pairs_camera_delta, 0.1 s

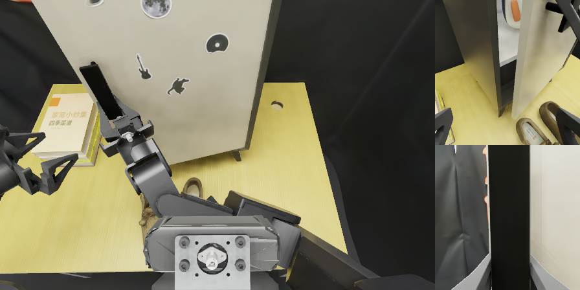R -218 -82 510, -53 -84 10, 82 -48 32, 30. L -339 5 535, 48 -48 73, 86 44 -27, 98. Camera 886, 1 -52 -85

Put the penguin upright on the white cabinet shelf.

R: position x=-6 y=-21 z=+14 rotation rx=+0.0 ry=+2.1 rz=+2.1 grip=-30 | L: position x=+0 y=+0 z=+0 grip=+2
